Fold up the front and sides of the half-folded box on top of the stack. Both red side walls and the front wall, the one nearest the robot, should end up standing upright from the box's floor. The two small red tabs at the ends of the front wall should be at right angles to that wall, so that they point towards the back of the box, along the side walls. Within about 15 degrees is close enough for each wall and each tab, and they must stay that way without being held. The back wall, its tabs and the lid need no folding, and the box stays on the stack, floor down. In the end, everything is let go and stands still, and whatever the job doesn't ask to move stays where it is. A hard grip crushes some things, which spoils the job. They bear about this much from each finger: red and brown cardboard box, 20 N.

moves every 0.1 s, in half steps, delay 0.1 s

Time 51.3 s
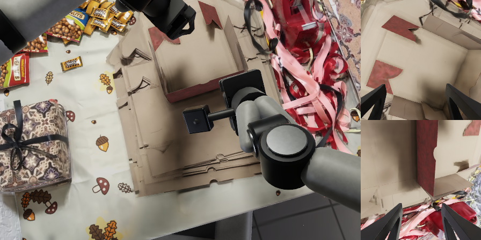C577 R512655297487587547475451584046e574568225 L485653337535593513563487423069e419579274

R494496505
R498498502
hold
hold
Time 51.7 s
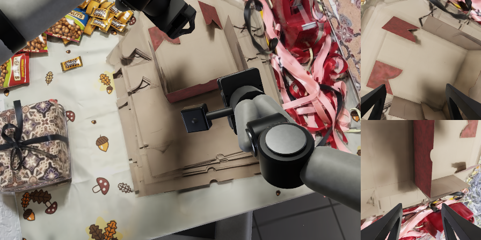C577 R511654297486587548475450583046e574568226 L486653337535593513563487423069e419579274

hold
hold
hold
hold
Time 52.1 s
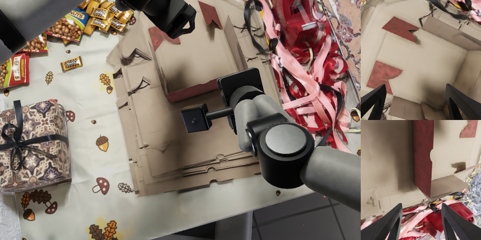C577 R511654297486587548475450583046e574568226 L486653337535593513563487423069e419579274

hold
hold
hold
hold
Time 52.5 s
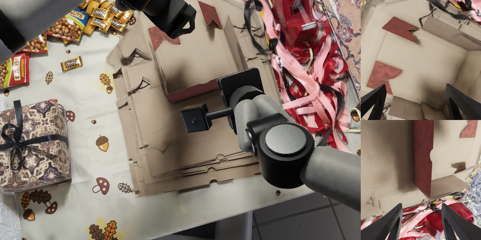C577 R511654297486587548475450583046e574568226 L486653337535593513563487423069e419579274

hold
hold
hold
hold
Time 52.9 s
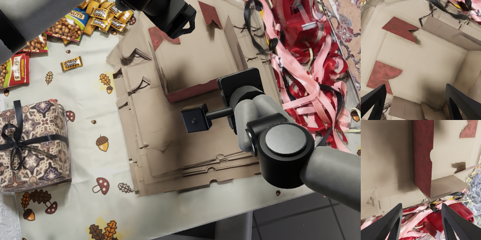C577 R511654297486587548475450583046e574568226 L486653337535593513563487423069e419579274

done
